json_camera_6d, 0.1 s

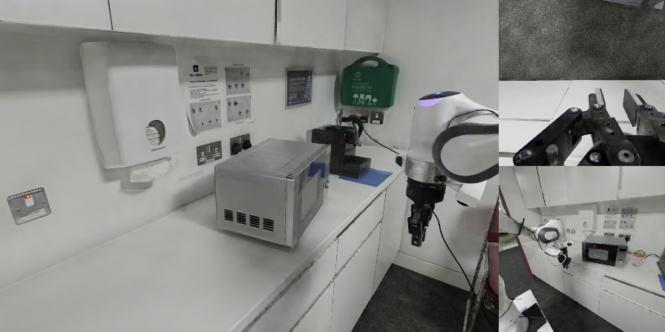R 405 174 693, 10 92 38, -67 34 -66, 27. Camera 545, -2 -95 -31
{"arm": {"position": [0.405, 0.174, 0.693], "rotation": [0.737, 0.187, -0.649, -0.668, 0.341, -0.661], "gripper": 0.027}}

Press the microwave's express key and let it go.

{"arm": {"position": [0.402, 0.154, 0.739], "rotation": [0.760, 0.257, -0.597, -0.650, 0.335, -0.682], "gripper": 0.000}}
